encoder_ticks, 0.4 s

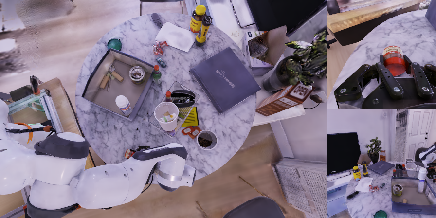R joints -49 68 13 -75 -6 78 8, 336 -249 25, -66 62 -42, 68 73 0, 44. Camera 500 -288 942, 10 20 -98, 90 -44 0
1495,2823,2197,1199,1981,2931,2135,44

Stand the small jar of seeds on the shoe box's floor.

1487,2766,2204,1156,1984,2918,2138,3
